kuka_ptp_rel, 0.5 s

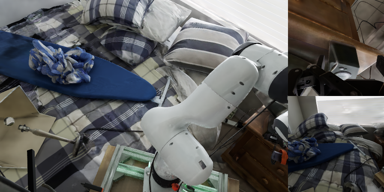R joints -39 47 -21 -112 90 147 -124, 333 -508 68, 45 -5 -89, 13 99 1, 87. Camera -264 14 1067, 56 17 -81, 27 -96 -1

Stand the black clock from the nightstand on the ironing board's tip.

PTP_REL {A1 1.10, A2 0.19, A3 -1.30, A4 -0.05, A5 0.47, A6 -0.85, A7 0.09}
GRIP(87.1)
